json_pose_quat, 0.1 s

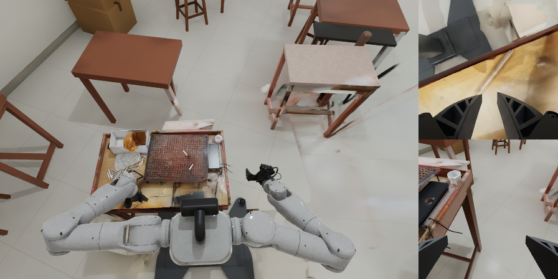R 356 -309 145, 78 22 -59, 26 -97 -2, 89. L 223 361 59, -3 1 -100, 38 93 0, 28. Camera -82 -21 1334, 47 -2 -88, -4 -100 1
{"right": {"position": [0.356, -0.309, 0.145], "rotation": [0.069, -0.885, -0.110, -0.446], "gripper": 0.089}, "left": {"position": [0.223, 0.361, 0.059], "rotation": [0.016, -0.192, -0.981, -0.001], "gripper": 0.028}}

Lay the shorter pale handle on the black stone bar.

{"left": {"position": [0.218, 0.363, 0.057], "rotation": [0.013, -0.213, -0.977, -0.004]}}
